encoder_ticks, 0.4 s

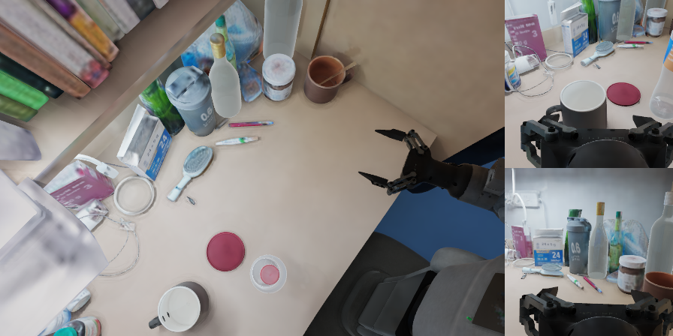R joints -124 79 35 135 9 7 -4, 306 -206 147, 96 16 -23, 16 -99 -1, 103. L joints 94 -49 -64 -114 -19 23 58, 379 314 119, 60 -56 -58, -71 -70 -5, 103. Camera 367 127 800, 17 -24 -96, -82 -57 -1
642,2943,2441,3580,2153,2131,2005,103,3122,1486,1323,753,1837,2308,2710,103

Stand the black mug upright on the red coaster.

642,2943,2441,3580,2153,2131,2005,103,2810,1756,1626,964,1827,2247,2864,103
